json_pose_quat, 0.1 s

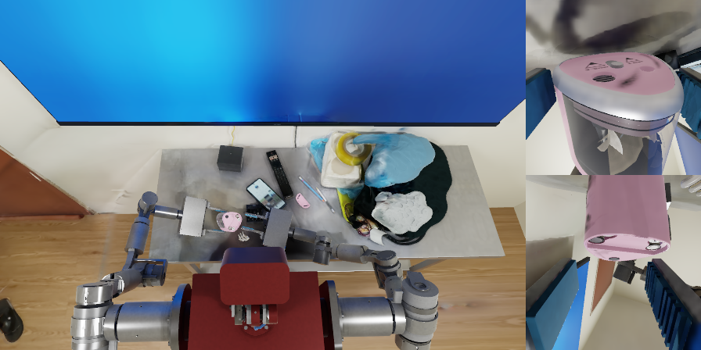R 363 34 89, 27 96 -5, -95 26 -17, 45. L 383 135 36, -2 -89 -45, 96 -14 24, 73. Camera -36 -6 1311, 44 -2 -90, -2 -100 1
{"right": {"position": [0.363, 0.034, 0.089], "rotation": [0.583, -0.486, 0.538, 0.366], "gripper": 0.045}, "left": {"position": [0.383, 0.135, 0.036], "rotation": [0.412, 0.685, 0.508, -0.321], "gripper": 0.073}}

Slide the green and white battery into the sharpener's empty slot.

{"right": {"position": [0.362, 0.031, 0.091], "rotation": [0.584, -0.487, 0.538, 0.365], "gripper": 0.048}, "left": {"position": [0.381, 0.137, 0.034], "rotation": [0.404, 0.689, 0.510, -0.319], "gripper": 0.033}}
